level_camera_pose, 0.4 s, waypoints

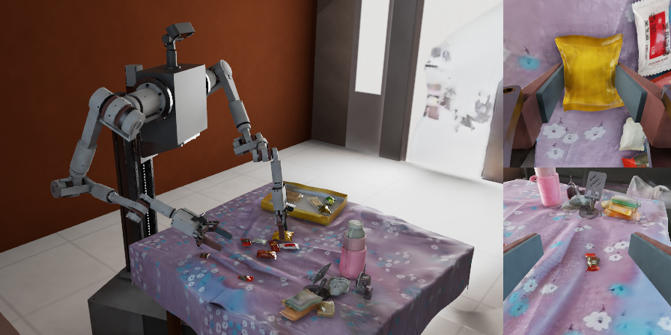R -82 766 1377, 88 35 -33, -34 -3 -94, 78. L 123 866 1629, 12 98 -13, -26 -10 -96, 48. Camera 884, 0 34 94, 100 0 0
R480692594588535467466497406078 L531717657512598487474490404048

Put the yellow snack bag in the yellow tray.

R479692594587536467466497406078 L532703667510599488476491403045
